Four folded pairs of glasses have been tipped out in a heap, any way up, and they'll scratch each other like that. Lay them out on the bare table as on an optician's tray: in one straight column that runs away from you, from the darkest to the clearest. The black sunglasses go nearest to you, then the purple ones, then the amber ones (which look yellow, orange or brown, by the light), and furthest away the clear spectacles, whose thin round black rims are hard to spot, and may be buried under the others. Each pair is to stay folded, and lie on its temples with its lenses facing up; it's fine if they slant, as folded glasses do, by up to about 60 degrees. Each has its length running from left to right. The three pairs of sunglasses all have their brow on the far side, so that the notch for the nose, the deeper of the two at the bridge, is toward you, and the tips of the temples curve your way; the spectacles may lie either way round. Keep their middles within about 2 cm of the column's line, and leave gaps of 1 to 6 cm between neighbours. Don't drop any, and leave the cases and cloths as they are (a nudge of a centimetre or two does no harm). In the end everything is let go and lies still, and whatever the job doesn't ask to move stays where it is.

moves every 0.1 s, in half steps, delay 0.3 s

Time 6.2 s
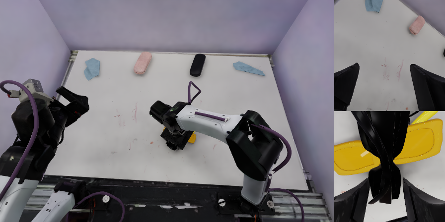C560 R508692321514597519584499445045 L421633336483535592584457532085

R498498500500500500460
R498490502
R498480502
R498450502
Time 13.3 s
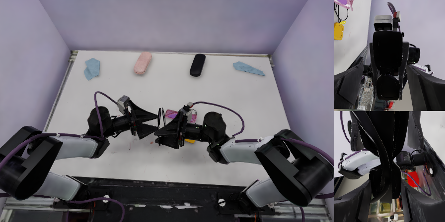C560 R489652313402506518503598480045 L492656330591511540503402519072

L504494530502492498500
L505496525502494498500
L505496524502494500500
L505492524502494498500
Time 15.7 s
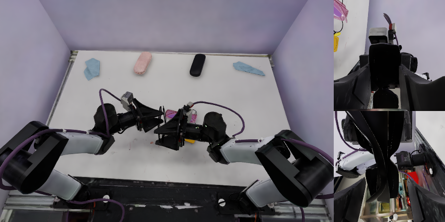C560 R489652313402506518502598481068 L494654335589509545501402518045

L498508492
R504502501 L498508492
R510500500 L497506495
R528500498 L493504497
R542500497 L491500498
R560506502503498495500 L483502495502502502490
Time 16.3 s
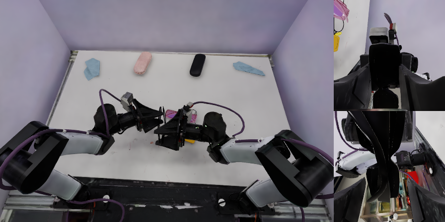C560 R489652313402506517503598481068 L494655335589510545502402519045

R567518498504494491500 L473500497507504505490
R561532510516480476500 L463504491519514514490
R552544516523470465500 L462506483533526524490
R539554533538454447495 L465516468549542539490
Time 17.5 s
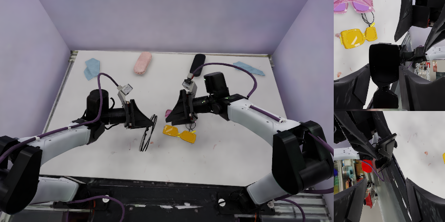C560 R501657333409542499540586533064 L484662329592533522540418459045

R578604531563416389500 L451550441576572574490
R581590524551430402500 L448546447576570574490
R577574535546442415500 L444542456578566574490
R563554536535458434500 L446540466576564570490
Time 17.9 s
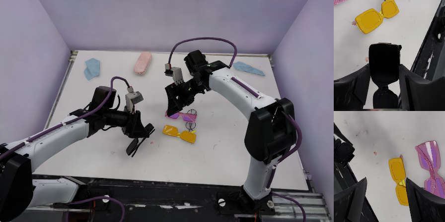C560 R504668346440580497549540578064 L480670322582557509541453422045

R549542529526468450500 L445540472575560568490
R536530517515482464500 L446554476561548559490
R526522507507490476500 L446568476548538554490
R516518501501494484500 L455568489530524539490
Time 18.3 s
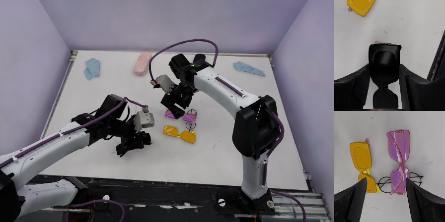C560 R512675351468595505535507593064 L476675316565575512521498402045

R512518498498498488500 L470560502522516526490
R507518494496498491500 L486544511515508513490
R507518493494500493500 L496536509509506506490
R505516493494500493500 L499528504505504503490
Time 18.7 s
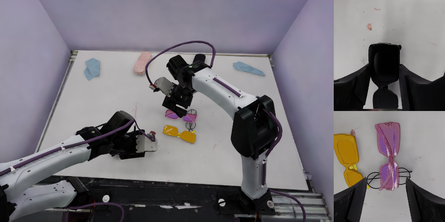C560 R514676353474596509532500595064 L469685311550585517503518402045

R505510493495500495500 L500518502504504501490
R503504495 L500510500
R501498496 L500508498
L497508495499504504490
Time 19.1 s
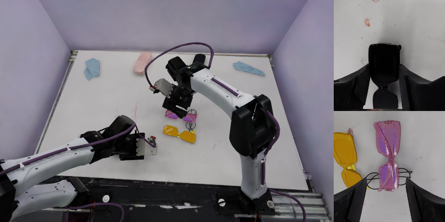C560 R515678352477597507531500595064 L469689313549585520502522402045

L497508495497504505490
L494508493497504507490
L494508493497504505490
L495504495
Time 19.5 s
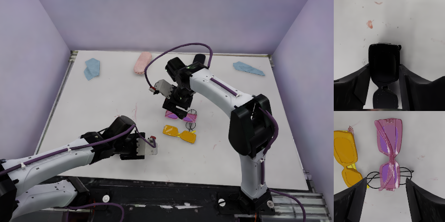C560 R515678352478597506531501595064 L469689313550584521502523403045

L495502495
L495502495
L497502495
L497502496
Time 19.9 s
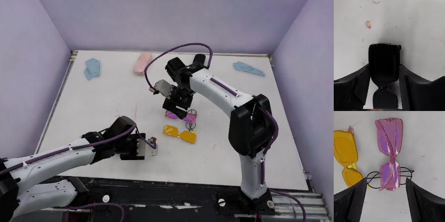C560 R515678352478597506531501595064 L469690313549585520500524403045

hold
hold
hold
hold
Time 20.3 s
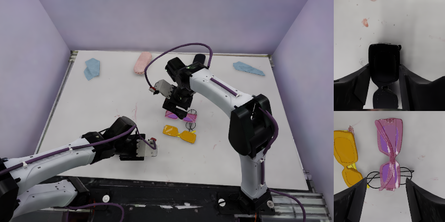C560 R515678352478597506531501595064 L469691312548585519499522403045

R491500506497500495506 L504498499500500500519
R482504512495498487506 L504498499500500500519
R468512521488498474505 L502498500500500500518
R463530520482500461500
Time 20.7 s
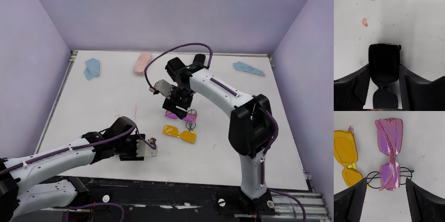C560 R515678352478597506531501595065 L468691312548586519499522403045

R480546504480502461500 L500492500
R505552487479506466500 L500486500
R531552471480506473500 L498472500
R531544481489508484500 L498454500
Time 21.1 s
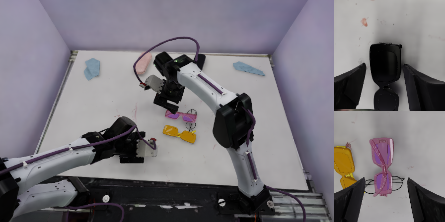C560 R504679360485599506527498596070 L468691312548586519499522402063

R521552492496506491500 L499432504503500495500
R519566494496506493500 L495418503505500495500
R513556502501506496500 L489416498
R506544511504506499500 L484418493
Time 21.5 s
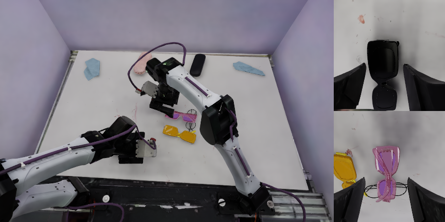C560 R506686356495600498528504596070 L468688312547587518499521402063

R504530511504506499500 L482420491
R506524509504504499500 L480420492
R509520504 L482422491
R512520500499504496500 L482426490
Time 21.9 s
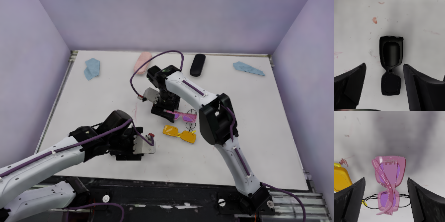C560 R506693355496600497528504596070 L467676312548585520499523403063

R514514499499504496500 L486440491
R514512499499504496500 L488450492
R514512499499504496500 L491468494
R516512499499504496500 L491478496
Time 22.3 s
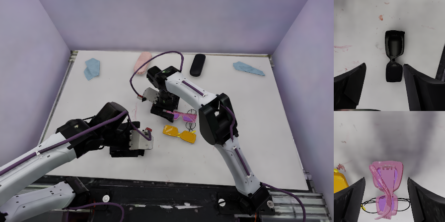C560 R506694356495600498528503596070 L466665311548585520499523403063

R512508500499504496500 L494484499
R508504500 L496484501
R508502498 L499482504
R506504499 L501482506503500495500
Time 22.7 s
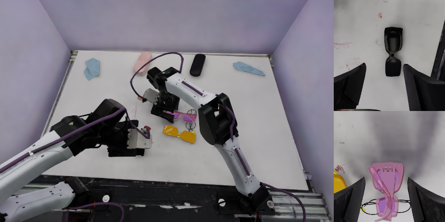C560 R506695356496600498529503596070 L465663310546587518499521402063

R506502499 L501482506503500495500
R506502499 L503488504
R504502499 L502494500
R504502499
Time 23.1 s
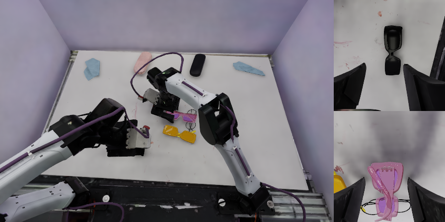C560 R506695356496600499529502596070 L465662311547586519499522402063

R504502499
R504502499
hold
hold
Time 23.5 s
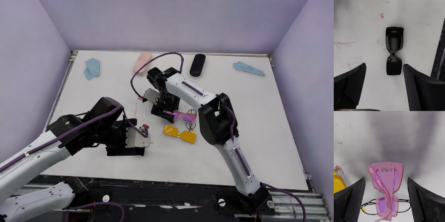C560 R506695356496600499529502596070 L465661311548586519499522402063

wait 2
R508506498
R514510497
R514510497
R512510498
R506510499498500498460
R504508497498500498460
R503508493496500499460
R496508491496498501460
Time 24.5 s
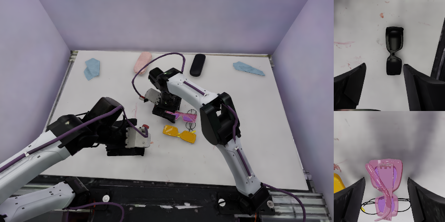C560 R508695356496600500530501595060 L465661311548586519499522402063

R496508491496498501460
R496508491496498501460
R496498491
R496490491
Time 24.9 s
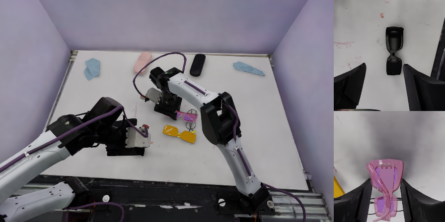C560 R509695357497600501531501595046 L465661311548586519499522402063

R496458491
R496428491
R494412493
R491406504
R492434502
R497460496
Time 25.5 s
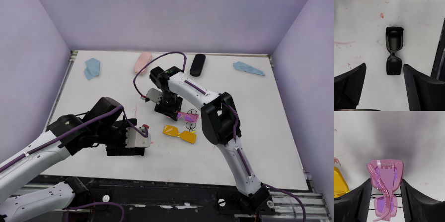C560 R509690356497600498531503595046 L465661311548586519499522402063

R497478496
R494484501
R491482506
R489482508505498503490
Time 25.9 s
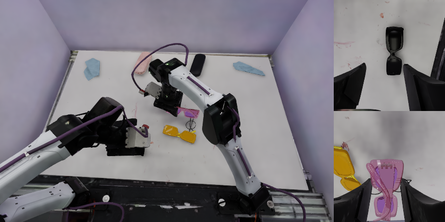C560 R510684355498600497531504595046 L465661311548586519499522402063

R489484508505498503490
R491488506
R496494501
hold
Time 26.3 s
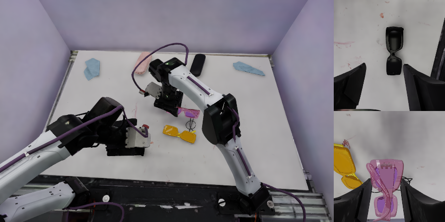C560 R509682356497600498531503595046 L465661311548586519499522402063

hold
hold
hold
R500496498498508502490
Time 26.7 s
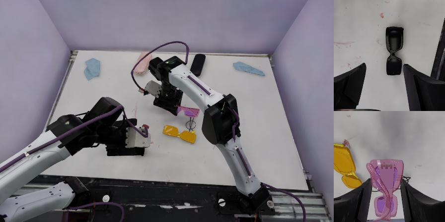C560 R509682356497600498531503595046 L465661311548586519499522402063

R501494494495516505490
R504484481484538513490
R506474468477558519490
R512462459466584525490
R517448454459600531490
R517434443452610532490
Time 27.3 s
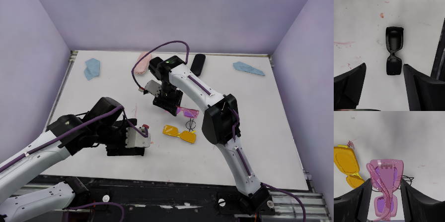C560 R508681354493600494539508592046 L465661311548586519499522402063

R510420439448612535490
R499414443448612535490 L511494502504500489509
R493420444444610534490 L521488502506500480509
R491424447440608535490 L550470506511502455507
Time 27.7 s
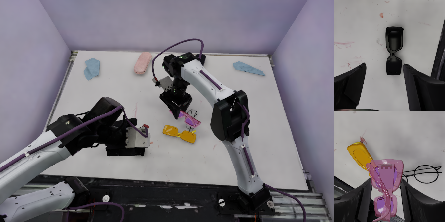C560 R513678347477595480574531559046 L465661311548586519499522402063

R490426451435606534490 L577456505516504429500
R491424455432602534490 L603442503521508404500
R490420459430600535490 L622426508524510387500
R492420459426596536490 L637408513528510376500
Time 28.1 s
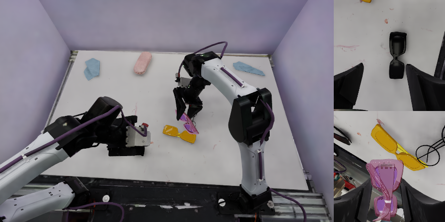C560 R515670337454584472587549504046 L469658312559578523502527404071

R494420458424592536490 L644390517532512369500
R493422465426582538490 L640382516535512370500
R494426471432574536490 L637374511537512370500
R492438483445556532490 L615382503535512381500
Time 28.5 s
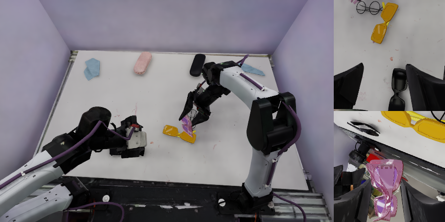C560 R516662329432568472570549448046 L483654313586542528516531406071

R494448489459542527490 L595388497533510391500
R494460499476526521490 L565394491530506408500
R496472501485518515490 L538402488525504423500
R500478500492512512490 L516414487520500439500
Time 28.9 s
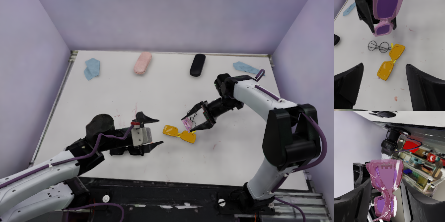C560 R516655325418552477545536418046 L498648316596511527522532408071

R502480498496508511490 L496424489517498456500
R503482495498506511490 L486440493514496471500
R503482493498506511490 L484464493509496482500
R503484495498504509490 L487484495504496489500
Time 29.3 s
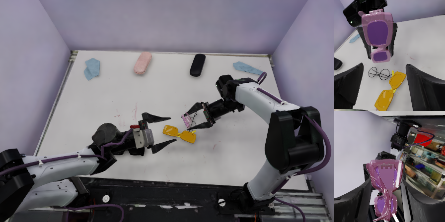C560 R515654325415549479540532414046 L505641316596485524527532409071

R502488498499502506490 L487494497500496492500
R500494500 L489498496499496494500
L493496497
L498496498
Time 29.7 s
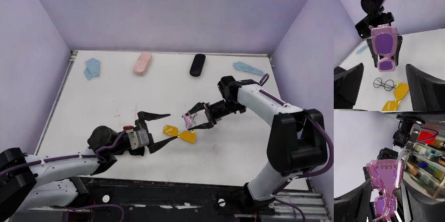C560 R515652325413545481536533413046 L504637315595478524530533411071

L498496500
hold
hold
hold
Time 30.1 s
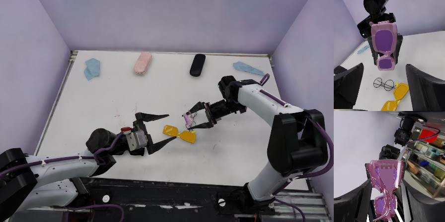C560 R515651325412544481536534413046 L504636315594476525532532411071

hold
L511500502
L519496504
L543488512500502502500
L568480521
L579478529501500504500
L575486529499498506500
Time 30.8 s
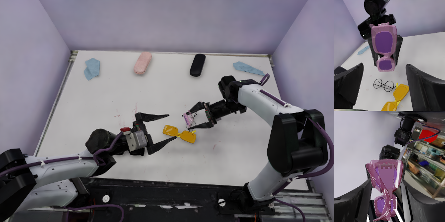C560 R515651325412544481536534413046 L504635314594475524532532411071

L554496524500496508500
L539502523502494508500
L526508517502496508500
L519508514501496506500
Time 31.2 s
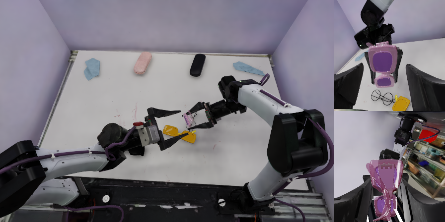C560 R515651325412544481536534413046 L515631316594474523531532410071

L515508513501498506500
L515504511503498505500
L514504509503498505500
L514502509503498505500
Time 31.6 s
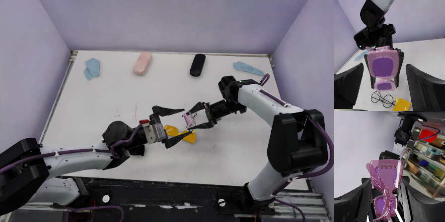C560 R515651325412544481536534413046 L516631317594475524531531410071

L512502508503498504460
L507504505503500504460
L503506504500500502460
L500504502500500502460
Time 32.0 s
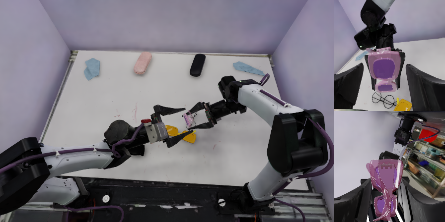C560 R515651325412544481536534413046 L518631318594476525532532411062

L500504502500500502460
L500504502500500502460
hold
hold
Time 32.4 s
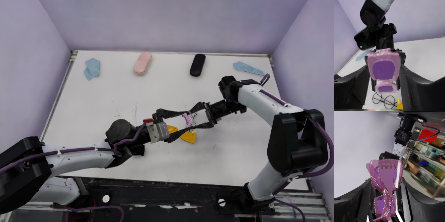C560 R516651325412544481536534413046 L518632318594476525531533411047

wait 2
R498500498500500498524
R498500500500500498524
R500500500500500498523
L499492496
L497482495501502494490
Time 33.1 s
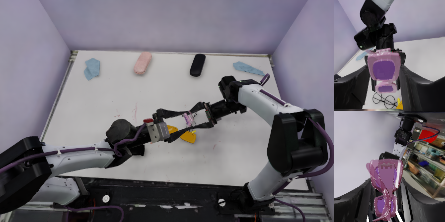C560 R516651325413545481536534413066 L518633319594478525531534411047

L497482495501502494490
L497482496501502494490
L497482495501502494490
L497482495503502493490
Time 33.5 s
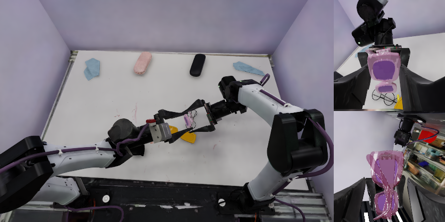C560 R516652325413545481536533413069 L518634319595480525531534411047

R505496503 L497482496501500494490
R511494504 L497484496501500494490
R526488509 L493488495
R541484512 L489492496
R562484514507496496500 L479504496496500499490
R573484509513490493500 L470516494488498502490
R580492500529474482500 L453538499469494510490
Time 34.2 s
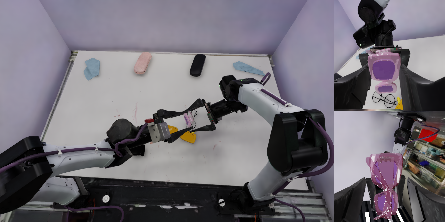C560 R518650326413545481536532413069 L518632318594477525531533411047

R584500493541462471500 L438558507450490516490
R589510486557446458495 L428582517421482524490
R596520480567436448495 L425606524398476529490
R602526481574430442500 L424630530380468533490
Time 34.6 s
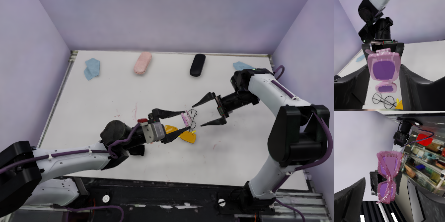C560 R528647330417553482543540419069 L513628317593475526533528410047

R607532484577428437500 L421648533370462533490
R612528487581426436500 L419650533366456532490
R613518493589426435500 L419636531368450525490
R613514505593424434500 L415622526371442520490
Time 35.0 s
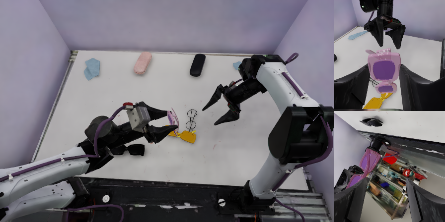C560 R540651329438576482572547449064 L502633319591495541541492409047

R612520510593424434500 L412616520375438516490
R603526516583428436500 L407614515378432513490
R595528523577432439500 L404610511382426512490
R574520534564446452500 L404608508386422511490
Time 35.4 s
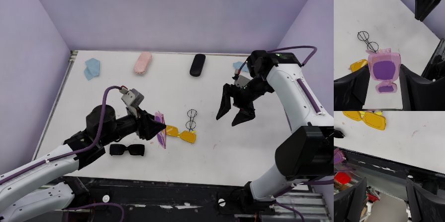C560 R555651327465594501594535493064 L492645325579528554560450437047

R559514537552458463500 L405608505388418511490
R538508537538472474500 L403610504390414510490
R525508534525482483500 L402606502394410512490
R516506527516488489500 L403602497398406513490
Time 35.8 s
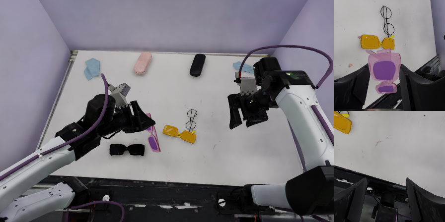C560 R566654326483596522596511525064 L481654329560556557573432490047

R511502522513492491500 L403598493403404514490
R508504519511494494500 L400594492407400515490
R508504517511496494500 L398592488410398518490
R505504515509496496500 L399590486415398522490
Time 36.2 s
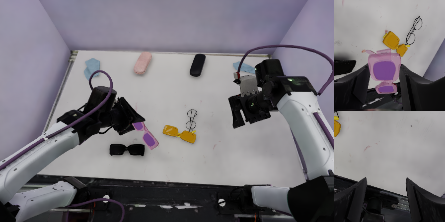C560 R568655328486595527595505531064 L469664333538580547564441549047

R504500509507498496500 L402588481419400523490
R501496506 L411590475428412525490
L420590469437424523490
L438590466451448520490
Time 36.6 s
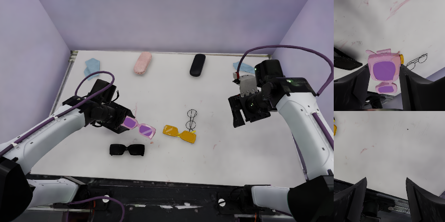C560 R569656330488595530594501533064 L458674337517594528533468589047

R497502496 L452586463463464518490
R497504496 L464576463470480514490
R497502496 L469572459476488513490
L471564457478494513490
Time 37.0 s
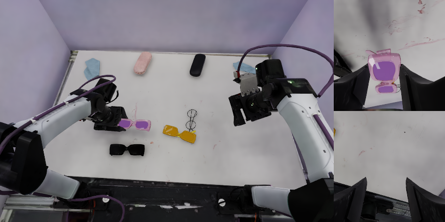C560 R569655330489594532594500533064 L451684338506599513506486599047

L471556457478496513490
L471546459480496512490
L471542457478496513490
L470540455478496513490
